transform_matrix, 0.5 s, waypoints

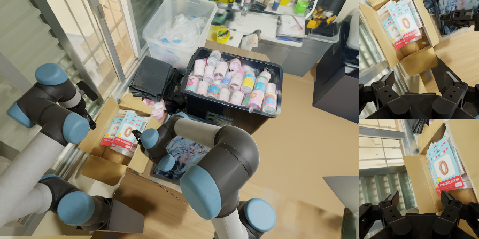R 365 190 383, 63 62 -48, -36 -32 -88, 73. L 327 352 620, 1 2 -100, -66 -75 -2, 85. Camera -81 -48 1362, 50 1 -87, 3 -100 0
right matrix: 0.694 -0.357 0.625 0.365 -0.720 -0.321 0.615 0.190 -0.020 -0.877 -0.480 0.383; gripper: 0.073
left matrix: 0.750 -0.661 0.011 0.327 -0.661 -0.750 0.016 0.352 -0.002 -0.019 -1.000 0.620; gripper: 0.085

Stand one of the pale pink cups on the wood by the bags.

right matrix: 0.773 -0.273 0.573 0.361 -0.634 -0.324 0.702 0.167 -0.005 -0.906 -0.424 0.419
left matrix: 0.751 -0.661 0.012 0.326 -0.661 -0.751 0.016 0.352 -0.002 -0.019 -1.000 0.620
